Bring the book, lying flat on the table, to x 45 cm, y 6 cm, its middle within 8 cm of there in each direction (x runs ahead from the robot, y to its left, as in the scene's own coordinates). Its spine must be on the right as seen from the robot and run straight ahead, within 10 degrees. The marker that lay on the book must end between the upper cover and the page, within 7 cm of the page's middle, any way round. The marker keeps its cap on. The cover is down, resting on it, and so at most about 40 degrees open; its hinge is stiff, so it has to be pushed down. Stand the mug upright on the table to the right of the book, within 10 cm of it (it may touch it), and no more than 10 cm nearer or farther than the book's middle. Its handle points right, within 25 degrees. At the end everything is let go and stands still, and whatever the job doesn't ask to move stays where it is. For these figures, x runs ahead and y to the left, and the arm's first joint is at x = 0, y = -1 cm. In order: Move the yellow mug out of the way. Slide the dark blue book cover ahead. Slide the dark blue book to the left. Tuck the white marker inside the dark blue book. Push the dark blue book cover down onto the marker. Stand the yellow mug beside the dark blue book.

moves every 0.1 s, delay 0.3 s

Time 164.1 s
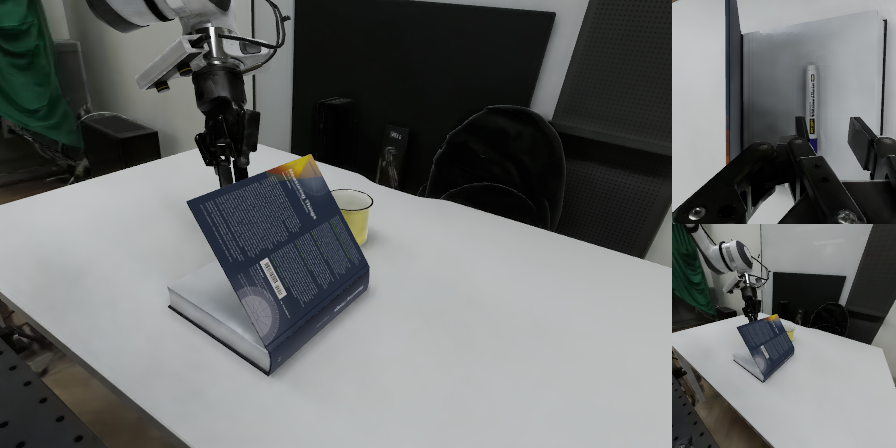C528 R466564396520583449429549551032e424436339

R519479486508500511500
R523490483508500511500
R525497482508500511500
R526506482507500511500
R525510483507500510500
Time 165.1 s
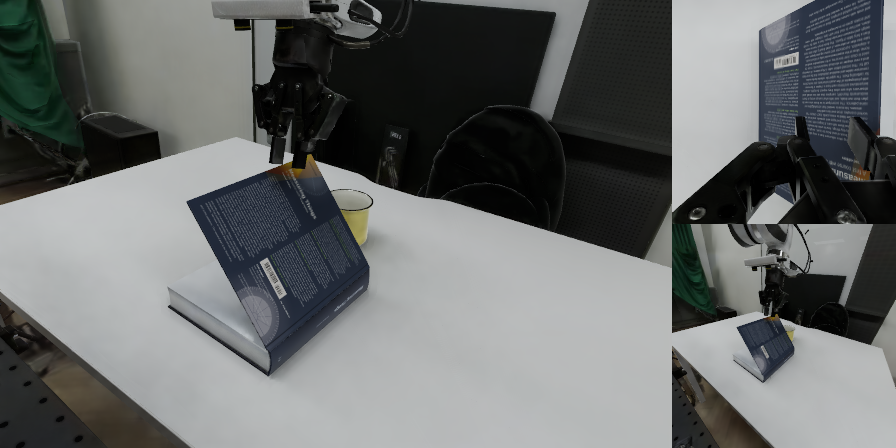C528 R487552381489595472419507558032e437421318

R493520506506500498500
R494524508508500498500
R491530506507500498500
R493532506506500497500
R496530508507500497500
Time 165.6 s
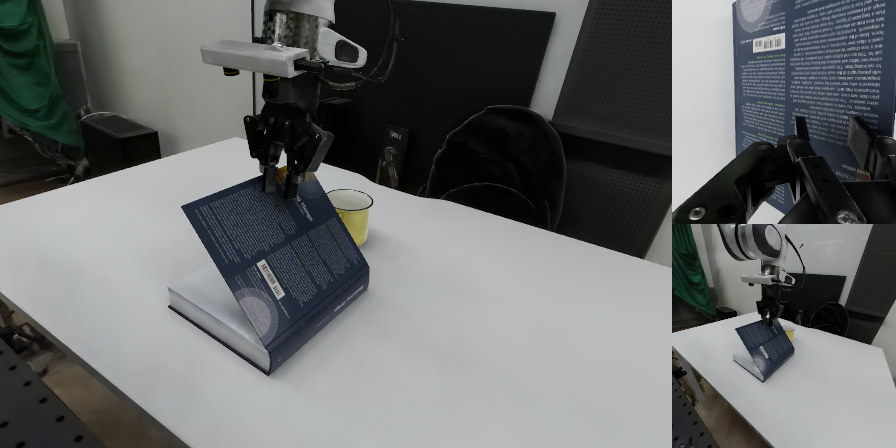C528 R483564383491598483419503558032e437423321

R497526504506500498500
R499524502505501498500
R501519504505501498500
R499521502504500498500
R500517501503500498500
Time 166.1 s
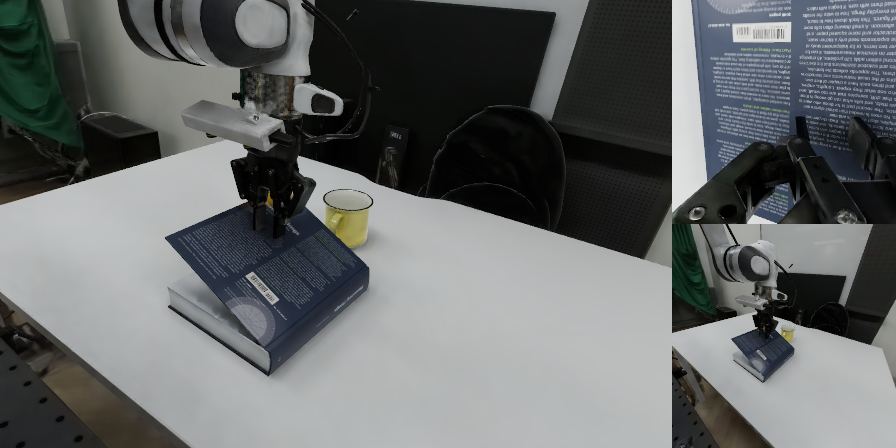C528 R480580385497600494419501558032e438427327

R500512503
R500509502
R500510501502500500500
R501508502
R501507501
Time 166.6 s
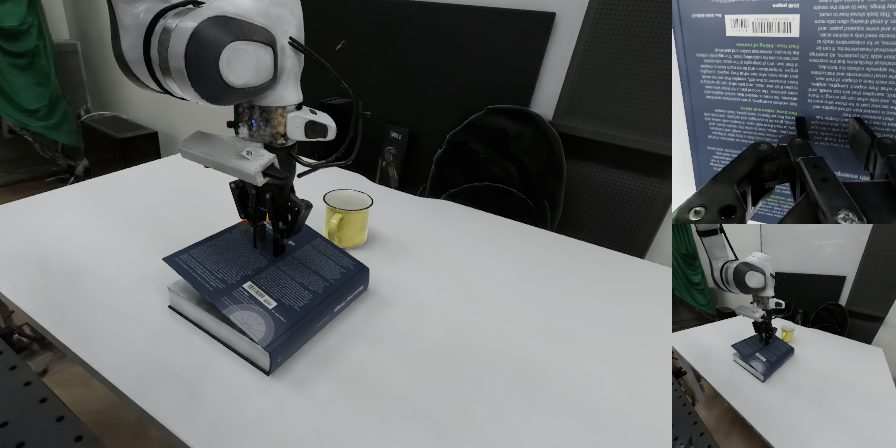C528 R480587386500600498419501558032e440431331

R500507502
R500508503
R501508502
R501505502
R501505502
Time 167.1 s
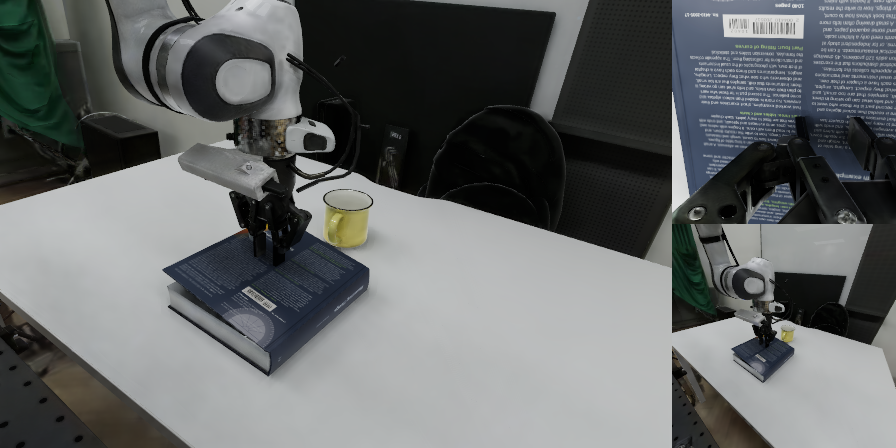C528 R480591385500600500418500558032e441433333

R501505502
R501504502
R501504502
R501504502
R501504502
R501504502
R504495505
R508485509501501502500
R516472516502501504500
R522464520503500505500
R525476523503500505500
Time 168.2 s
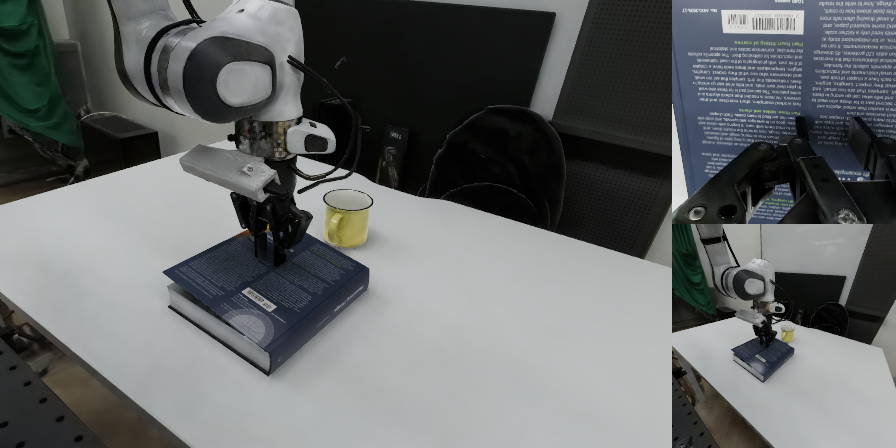C528 R481590387500600500419500558032e442433333

R523490524503500504500
R523497526503500504500
R525497526502500504507
R526496526502500504507
R526500526502500504505
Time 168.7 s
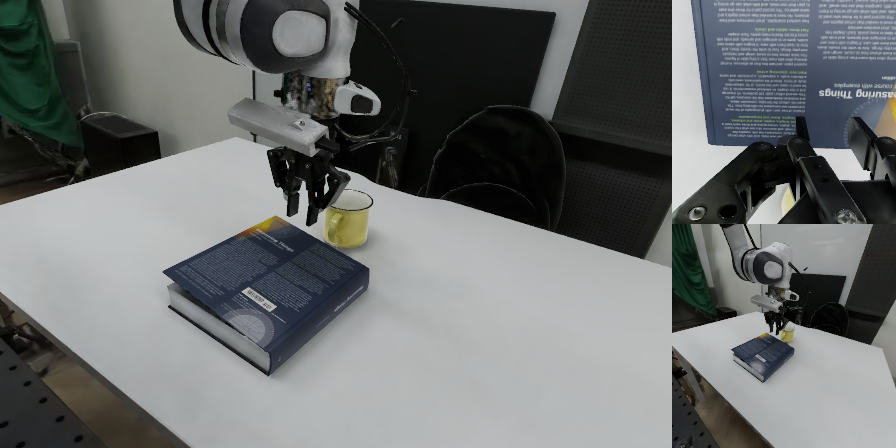C528 R493578397493600506419491558032e446431329

R515502517502500503500
R516500518502501503500
R519498522502501503500
R526499527502500504500
R518502517502500503500
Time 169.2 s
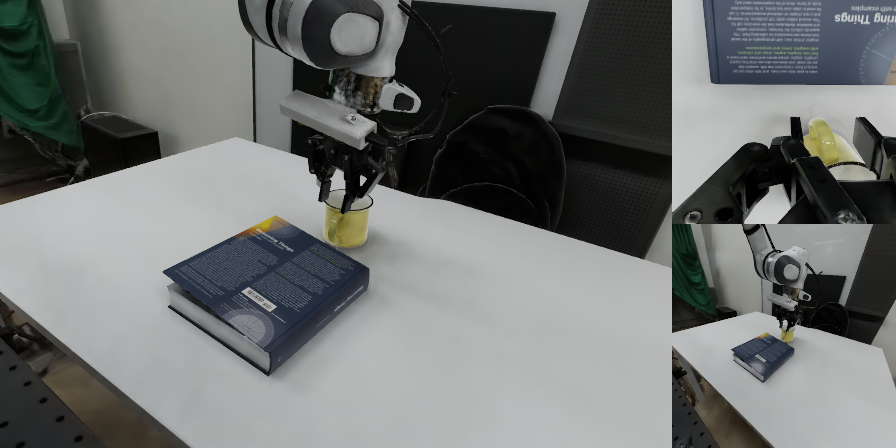C528 R505577408488599509420485558039e454439333

R514501515502500503506
R512499516502500502506
R516499518501500502505
R514501512501500502500
R510500510
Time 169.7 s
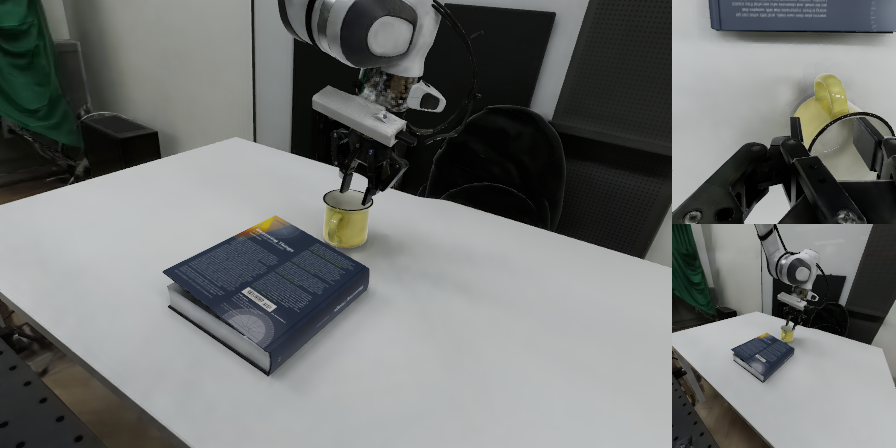C528 R514577417484598512420480557042e460446335

R506499508501500502500
R505500506
R506501506
R506500507
R505500507501501501500
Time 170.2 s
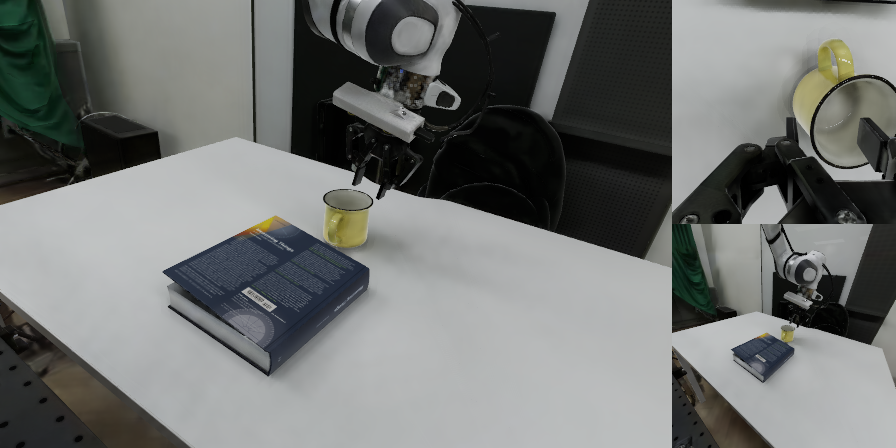C528 R520576422482598513420478557045e463451337

R506500506
R505501505501500502500
R502500504
R501500502
hold
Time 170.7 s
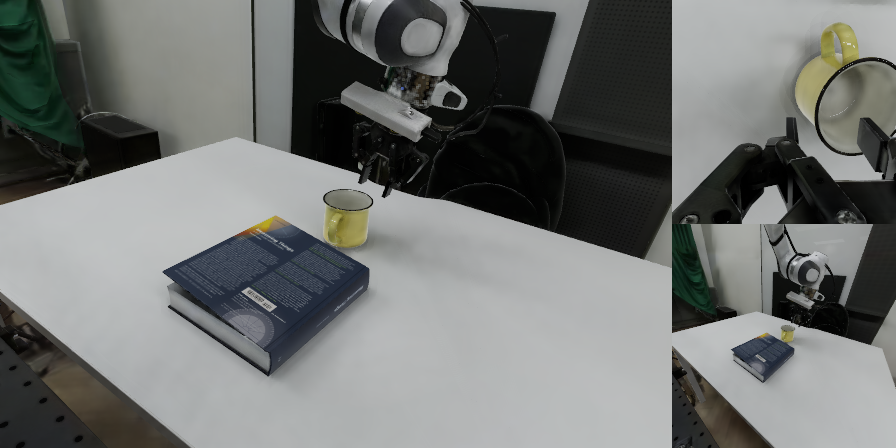C528 R523576424481597513421477557045e465454338

hold
hold
hold
hold
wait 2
R498510501
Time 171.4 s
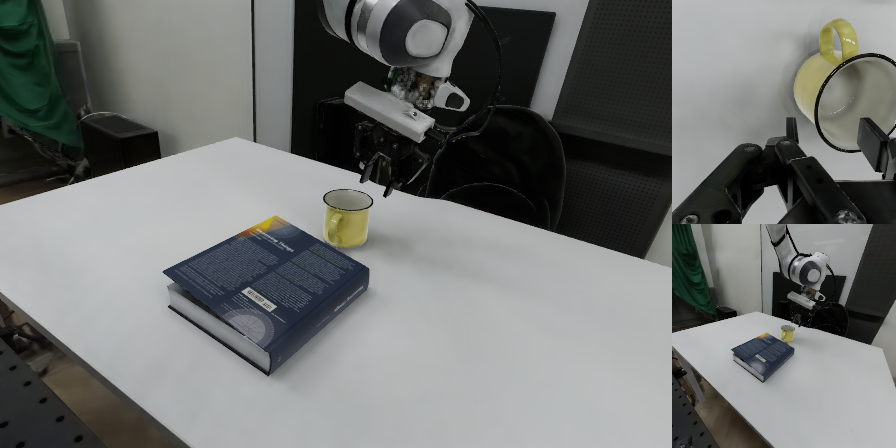C528 R523576425480597514421476556045e466456338

R496520501
R495530503
R496529504
R498517504
R498511503500500499487
R498510502500500499487
R498509502500501500460
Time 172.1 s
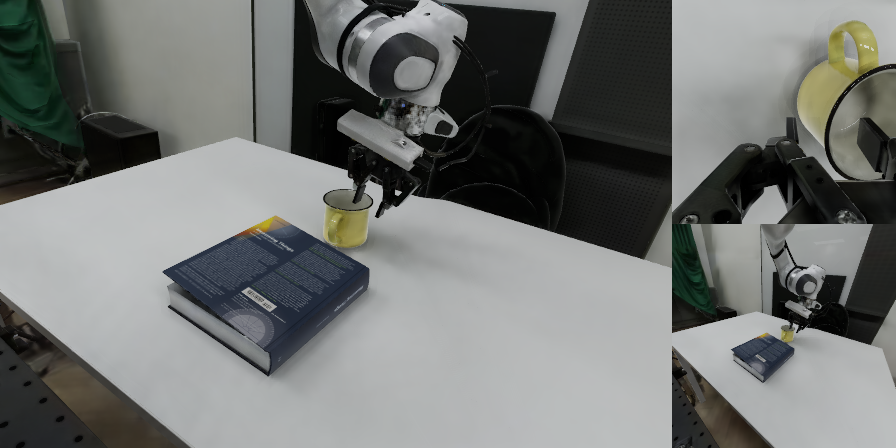C528 R521588426480597514421475556045e467461340

R500504501500501500466
R501498501500500500468
R500498499500500500475
R500500499500500499484
R500500499500500499491
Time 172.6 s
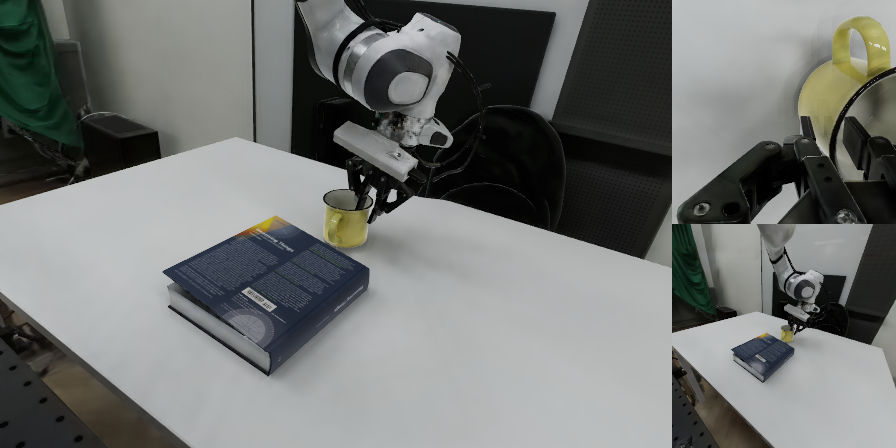C528 R520592427480597514421475557020e467464342

R500492500500500500491
R500485500500500500491
R500479499
R500480499
R500490499
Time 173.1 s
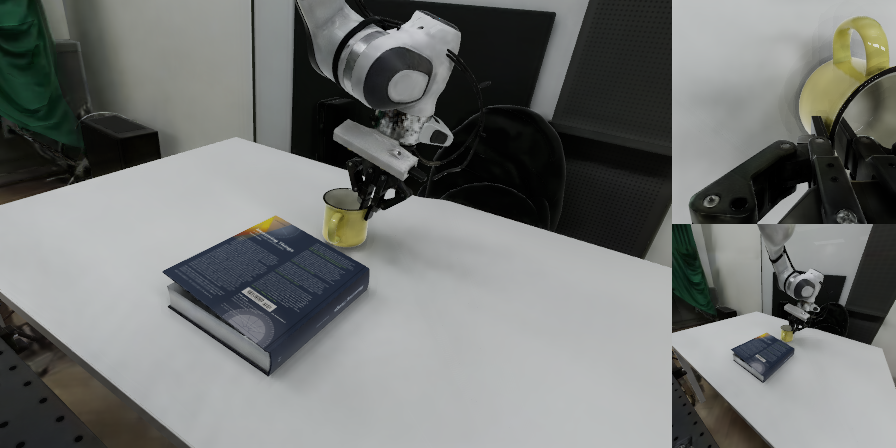C528 R520590427480597514421475557009e467463341

R500498499
hold
hold
R501497501
R501497501
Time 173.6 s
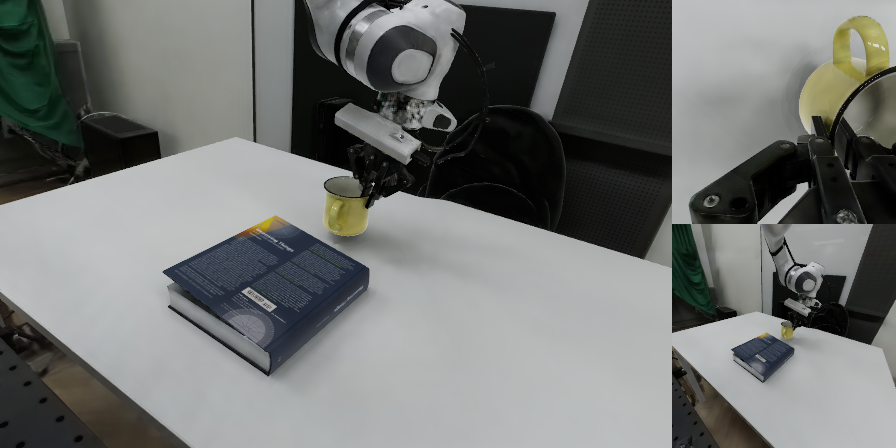C528 R520585426480597514422475557009e466459340

R500498501
hold
hold
hold
hold
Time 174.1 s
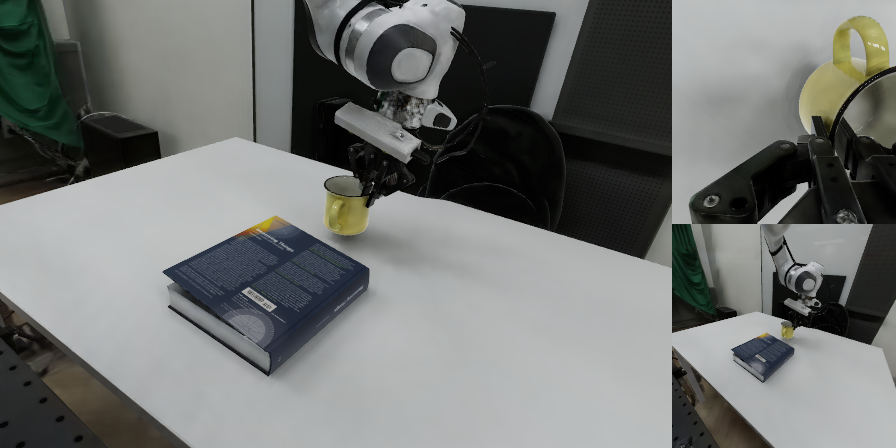C528 R520584426480597514421476557009e466459340

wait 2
R508500492500495500491
R516500484500490500491
R524500477500486501491
R526500477500484501491
R516500486500490501491
R516500486501490500491
R519501482501485500491
R518501483500489501491
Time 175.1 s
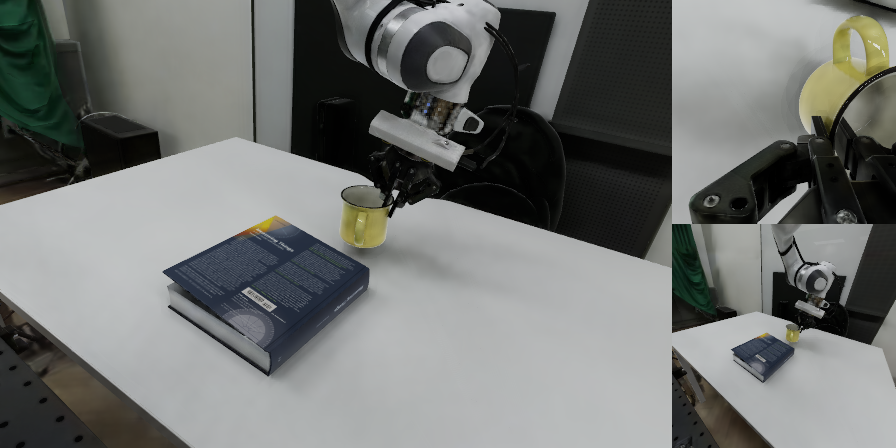C528 R530584416478597509411476540009e471461337

R520500483500489501491
R519500482501485500491
R516500485500490500491
R518501481500489501491
R518500479500484501491
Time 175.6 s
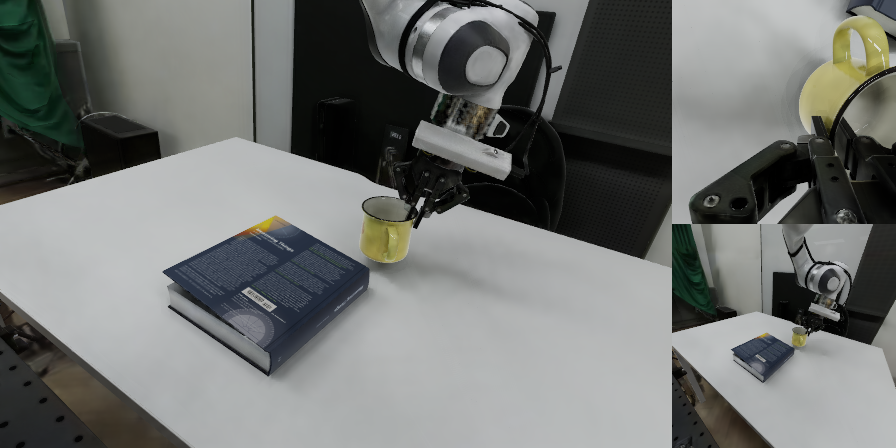C528 R539584407477597504405476518009e476463334

R513500485501490501491
R510500482501489500491
R505501479501484500491
R501500471500482500491
R499499468501482501491
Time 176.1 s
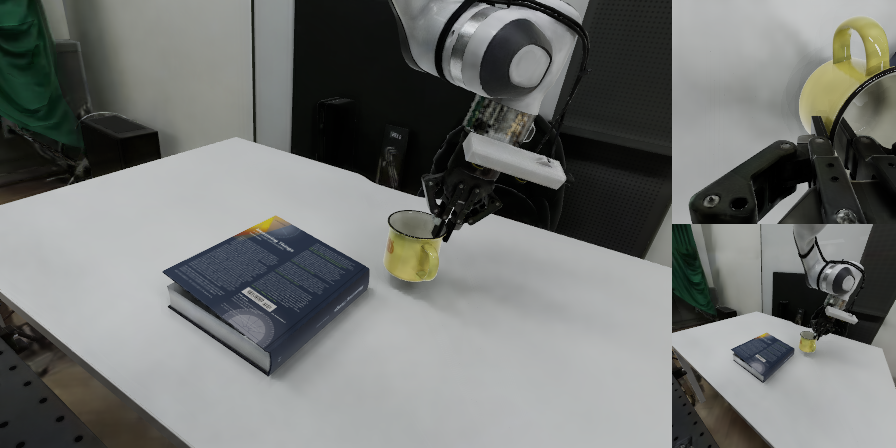C528 R548584397476597499403476497009e480465330

R487499470501483500491
R478500473501484500491
R482501482500490500491
R483500482500490500491
R481501479501487500491
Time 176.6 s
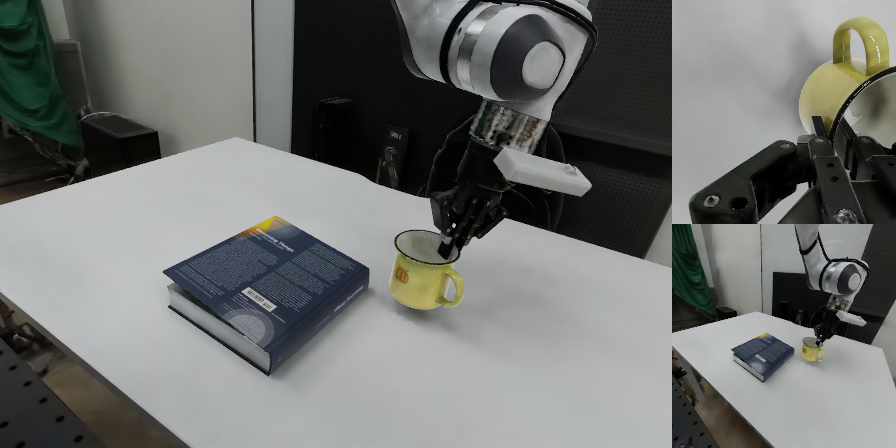C528 R546584382477597491409475465009e480458326

R478501478501489500491
R482504482501489499491
R485510484501486500491
R488516489500490500491
R496516496500495500491
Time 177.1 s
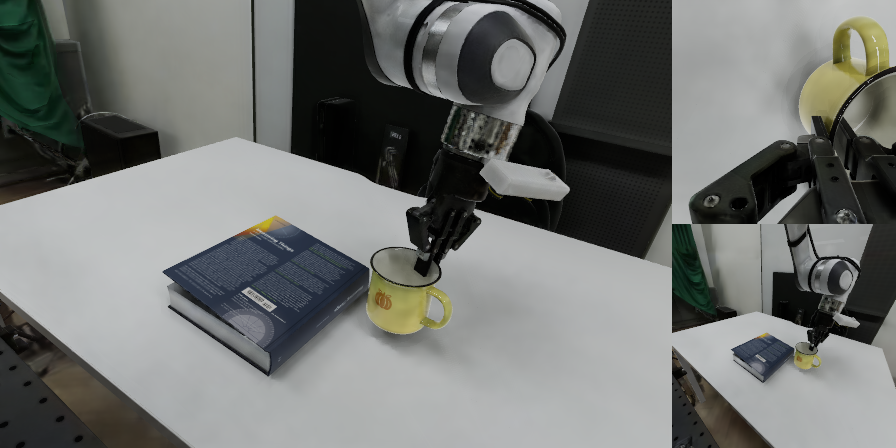C528 R536584371479597487419475447009e476448322

R501510502
R500506502
R500501501501499500535
R500500501501499500535
R499501500501500500534
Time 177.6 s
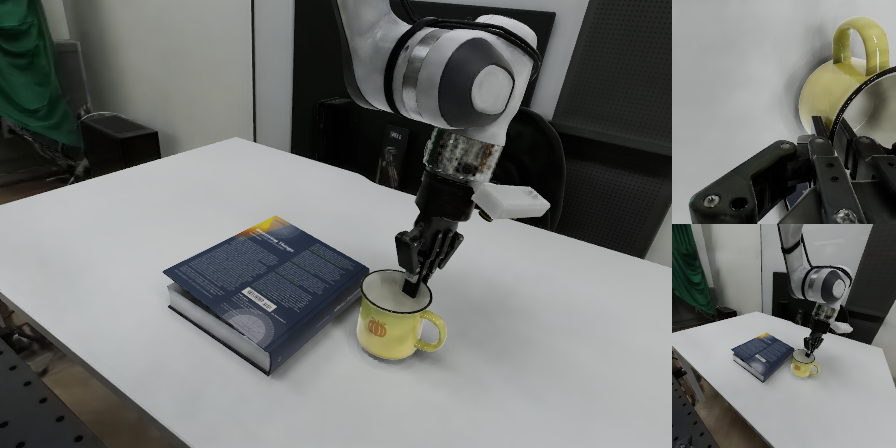C528 R533591368481597484426475438009e476448322

R499502500500500500526
R500494501500500500518
R503485504500500500510
R504471504500500500510
R504463504500500500508
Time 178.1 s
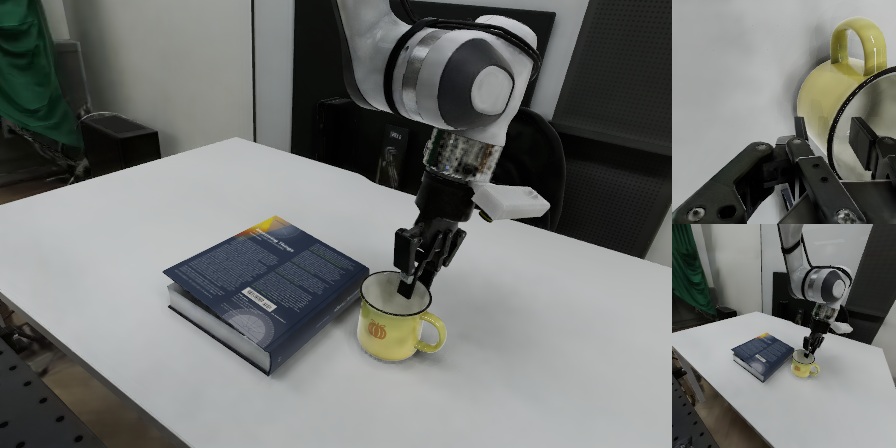C528 R533590368481597484426475437037e475447322

R502462502500500500529
R500465500500500501522
R499476499500500501530
R498483499500500501522
R498494500500500500514
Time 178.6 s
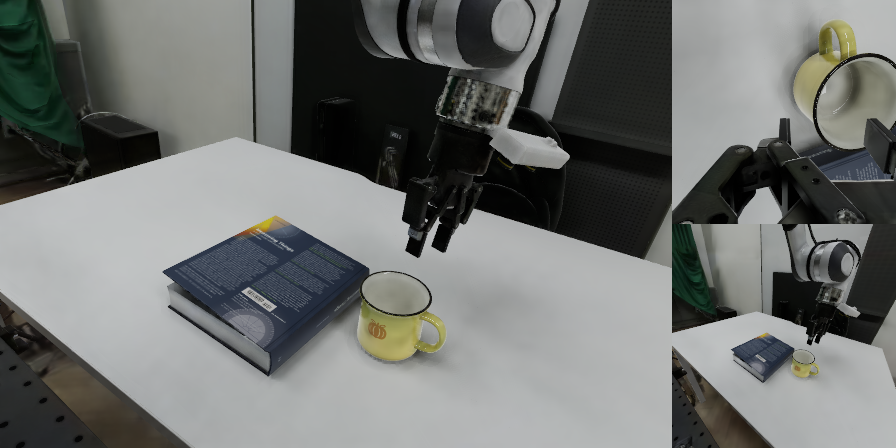C528 R535574370482597484426476437058e472440319

R498499500500500500505
R499502500
hold
hold
hold
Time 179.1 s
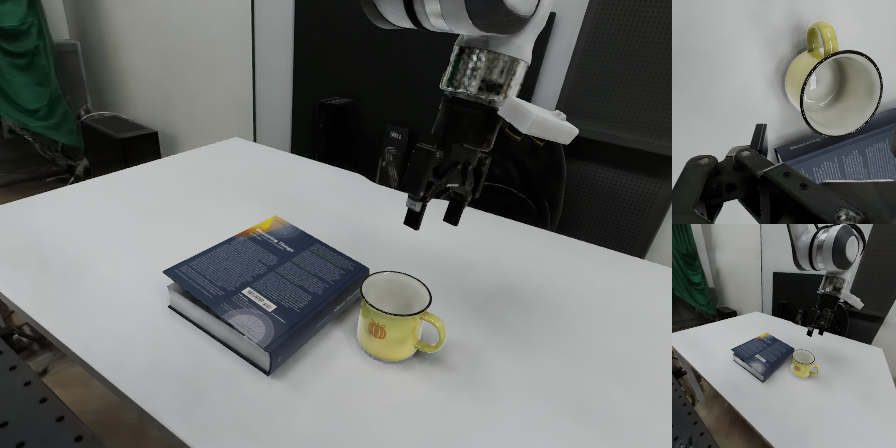C528 R535567370481597484426475437084e469437317

hold
hold
hold
hold
hold
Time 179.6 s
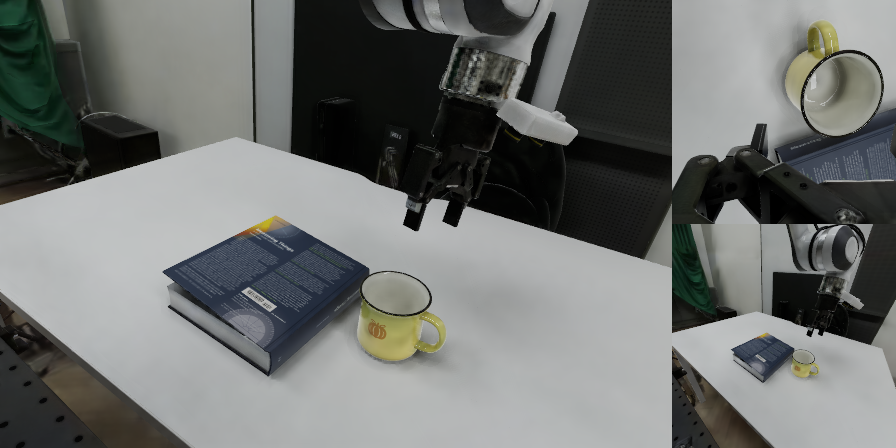C528 R535568370481597484426476437084e470437317

hold
hold
hold
hold
hold
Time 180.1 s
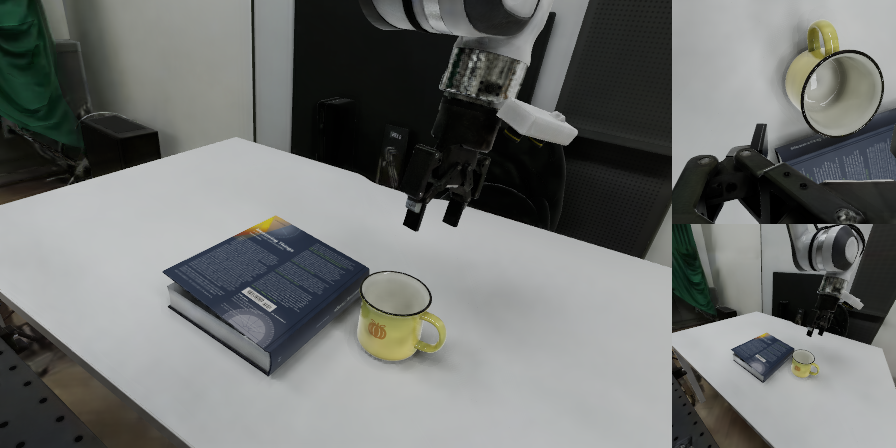C528 R535568370481597484426476437084e470437317

done
